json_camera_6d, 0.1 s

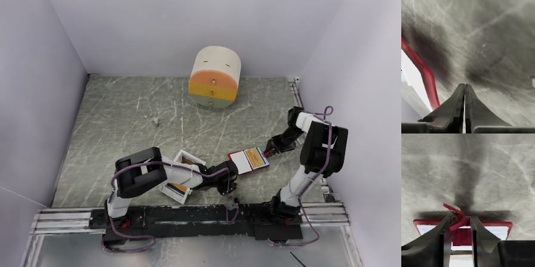R 306 90 1031, -21 55 81, 36 81 -46, 20. L 122 171 977, 56 20 80, -74 56 38, 0. Camera 938, 4 -51 -86
{"right": {"position": [0.306, 0.090, 1.031], "rotation": [0.912, -0.192, 0.363, 0.355, 0.812, -0.464], "gripper": 0.020}, "left": {"position": [0.122, 0.171, 0.977], "rotation": [0.372, 0.807, -0.460, -0.741, 0.556, 0.377], "gripper": 0.000}}

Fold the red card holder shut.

{"right": {"position": [0.307, 0.085, 1.028], "rotation": [0.908, -0.190, 0.372, 0.360, 0.810, -0.464], "gripper": 0.015}, "left": {"position": [0.122, 0.171, 0.977], "rotation": [0.372, 0.807, -0.460, -0.741, 0.556, 0.377], "gripper": 0.000}}
